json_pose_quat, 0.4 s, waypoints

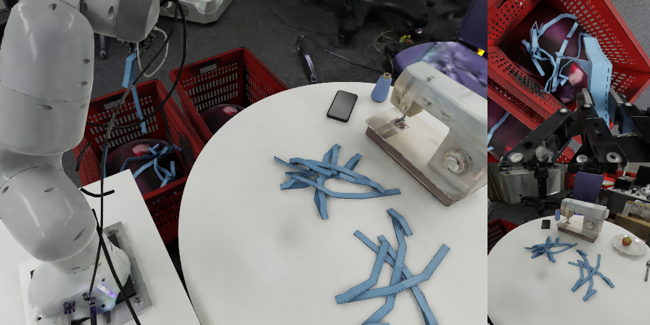R 306 553 241, -27 9 -96, -70 67 26, 20. Camera 144 -432 843, 31 55 -77, 87 -49 0
{"arm": {"position": [0.306, 0.553, 0.241], "rotation": [0.107, 0.396, -0.907, -0.098], "gripper": 0.020}}

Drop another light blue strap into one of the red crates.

{"arm": {"position": [0.270, 0.602, 0.115], "rotation": [0.127, 0.413, -0.895, -0.110], "gripper": 0.000}}
